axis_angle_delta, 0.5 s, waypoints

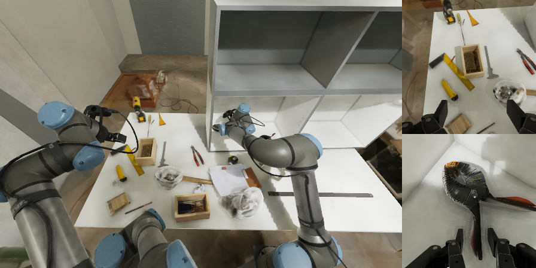R 821 -175 45, 26 23 -94, 65 -76 -1, 41. L 371 397 418, 49 1 -87, -1 -100 -2, 88. Camera -88 1 966, 69 2 -73, 4 -100 1

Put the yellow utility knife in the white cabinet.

right position: -0.1 0.0 1.7; rotation: -0.81 -0.04 0.59 0.1; gripper: 4.1
